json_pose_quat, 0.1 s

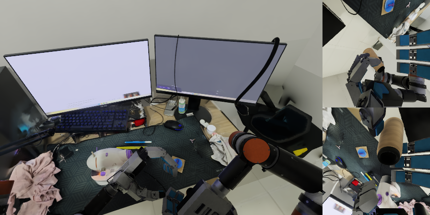R 325 -97 142, 79 12 -61, 28 -94 17, 31, tips -99 -61 139, -103 -117 138, -66 -115 124, -43 -136 124. L 336 -5 222, -36 -76 -54, 91 -41 -2, 52, tips -102 61 138, -107 128 140, -78 141 138, -49 152 132. Base. Camera 128 1 743, 75 1 -66, 0 -100 -1
{"right": {"position": [0.325, -0.097, 0.142], "rotation": [0.014, 0.881, 0.165, 0.444], "gripper": 0.031, "thumb": [-0.099, -0.061, 0.139], "index": [-0.103, -0.117, 0.138], "middle": [-0.066, -0.115, 0.124], "ring": [-0.043, -0.136, 0.124]}, "left": {"position": [0.336, -0.005, 0.222], "rotation": [0.252, 0.735, 0.480, -0.407], "gripper": 0.052, "thumb": [-0.102, 0.061, 0.138], "index": [-0.107, 0.128, 0.140], "middle": [-0.078, 0.141, 0.138], "ring": [-0.049, 0.152, 0.132]}, "base": [0.000, 0.000, 0.000]}

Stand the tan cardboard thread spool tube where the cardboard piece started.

{"right": {"gripper": 0.029, "thumb": [-0.099, -0.060, 0.140], "index": [-0.104, -0.118, 0.139], "ring": [-0.044, -0.137, 0.125]}, "left": {"position": [0.335, -0.004, 0.223], "rotation": [0.252, 0.734, 0.480, -0.408], "gripper": 0.055, "thumb": [-0.102, 0.062, 0.138], "index": [-0.107, 0.127, 0.140], "middle": [-0.078, 0.140, 0.137], "ring": [-0.049, 0.151, 0.132]}}
